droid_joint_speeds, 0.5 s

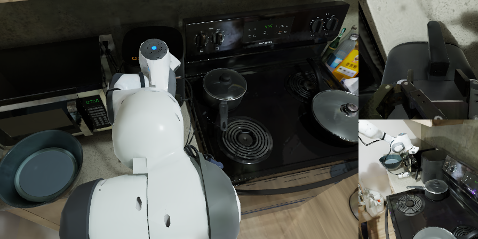R joints -4 26 -3 -100 5 148 -2, 746 -89 200, 36 -3 -93, 13 99 2, 64. Camera 139 -34 887, 56 -13 -82, -23 -97 0

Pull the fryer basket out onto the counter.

[0.06, 0.16, -0.04, 0.10, -0.01, 0.06, 0.11, 0.33]
